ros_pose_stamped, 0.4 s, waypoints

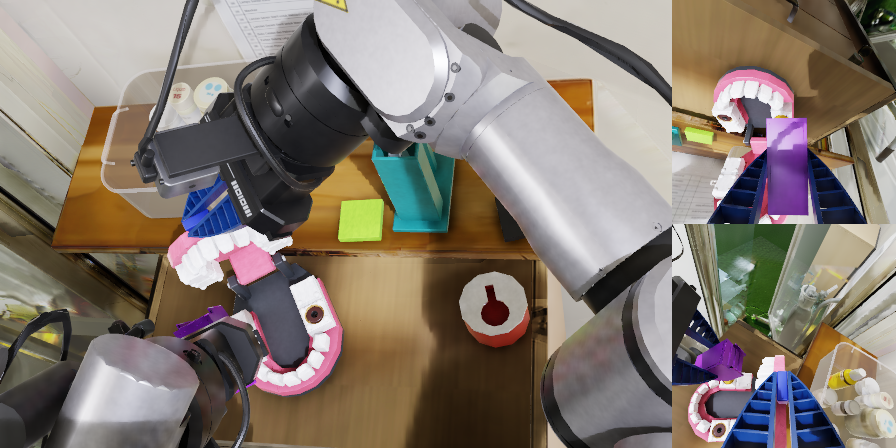R 426 134 159, -23 77 -60, 83 48 30, 10. L 335 138 73, 47 24 -85, -51 86 -4, 36. Camera 151 -195 717, 42 31 -85, 14 -95 -28
right_pose: {position: {x: 0.4259, y: 0.1337, z: 0.1589}, orientation: {x: -0.388, y: -0.804, z: -0.332, w: 0.304}}
right_gripper: {position: 0.0100}
left_pose: {position: {x: 0.3348, y: 0.1380, z: 0.0733}, orientation: {x: -0.257, y: 0.927, z: 0.053, w: 0.267}}
left_gripper: {position: 0.0359}

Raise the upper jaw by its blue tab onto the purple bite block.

right_gripper: {position: 0.0000}
left_pose: {position: {x: 0.3437, y: 0.1340, z: 0.0651}, orientation: {x: -0.245, y: 0.922, z: 0.063, w: 0.292}}
left_gripper: {position: 0.0000}
